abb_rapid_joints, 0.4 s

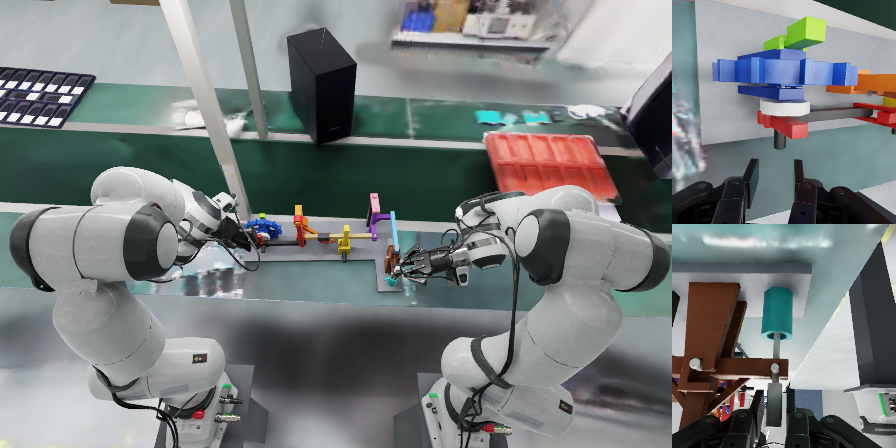R joints -26 17 19 -148 68 119 19, 371 -194 120, -5 86 -50, -100 -7 -2, 22. L joints 8 7 -7 -147 -52 142 43, 431 275 118, 3 -50 -87, 5 -87 50, 33. Camera -132 6 1185, 53 0 -85, 4 -100 2
T_ROB_R: MoveAbsJ [-26.1,16.7,18.5,-147.5,68.0,119.5,18.6], vmax, fine, tool0;
T_ROB_R: g_MoveTo 21.9;
T_ROB_L: MoveAbsJ [8.3,6.6,-7.3,-147.2,-52.1,142.3,42.5], vmax, fine, tool0;
T_ROB_L: g_MoveTo 32.7;

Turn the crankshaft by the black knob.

T_ROB_R: MoveAbsJ [-26.6,16.1,18.0,-147.6,67.0,118.7,19.0], vmax, fine, tool0;
T_ROB_R: g_MoveTo 34.2;
T_ROB_L: MoveAbsJ [7.9,9.1,-8.5,-146.6,-54.5,144.4,44.2], vmax, fine, tool0;
T_ROB_L: g_MoveTo 33.0;
